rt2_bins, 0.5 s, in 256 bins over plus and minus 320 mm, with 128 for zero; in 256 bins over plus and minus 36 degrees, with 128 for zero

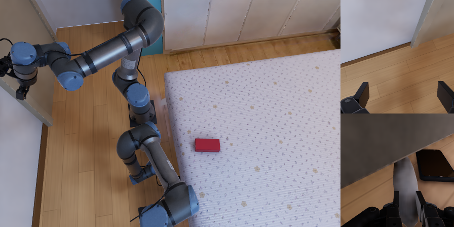R 191 -109 -487, 65 -69 -32, -73 -69 0, 24. L -480 314 365, -44 17 -88, 33 94 2, 88. Camera 58 -365 1228, 8 46 -88, 99 -17 0

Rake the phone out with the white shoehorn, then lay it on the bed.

0 57 168 158 151 138 123 254 128 128 128 128 128 128 0
